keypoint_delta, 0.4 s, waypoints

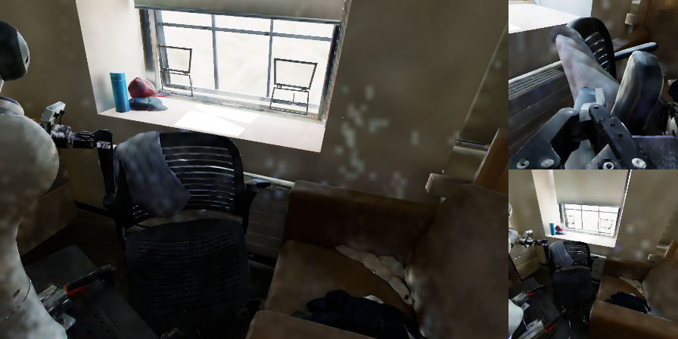R -479 414 910, 93 22 28, 32 -14 -94, 44. Camera 807, 3 47 88, 100 -7 0

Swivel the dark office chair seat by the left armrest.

R462487465492498523500525480
